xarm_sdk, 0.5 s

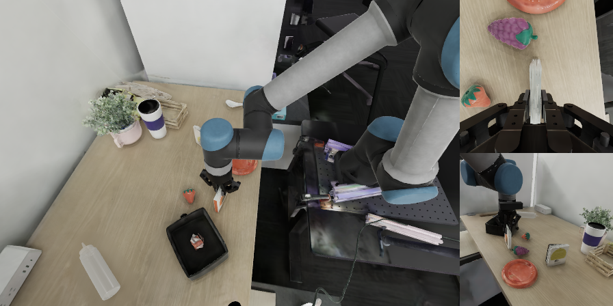R 497 173 93, -1 0 -100, -96 27 1, 13. Camera 427 506 766, 7 -58 -81, -99 -12 0
arm.set_servo_cartesian([497.1, 173.2, 93.2, 179.6, -0.1, -105.4])
arm.set_gripper_position(131)

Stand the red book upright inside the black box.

arm.set_servo_cartesian([498.0, 172.6, 124.9, 179.8, 0.0, -105.5])
arm.set_gripper_position(3)
